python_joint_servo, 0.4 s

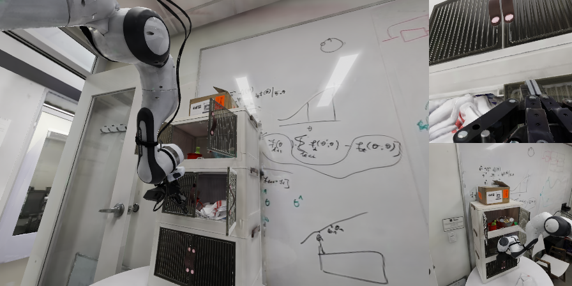R joints -15 43 27 -99 -93 150 101, 754 85 337, 59 -25 -77, 37 93 -2, 0. Camera 89 -376 448, 86 43 26, 44 -90 5
arm.servo_j([-0.268, 0.751, 0.463, -1.731, -1.625, 2.617, 1.766])
arm.gripper.move(0.000)

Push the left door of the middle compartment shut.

arm.servo_j([-0.289, 0.711, 0.475, -1.783, -1.605, 2.647, 1.759])
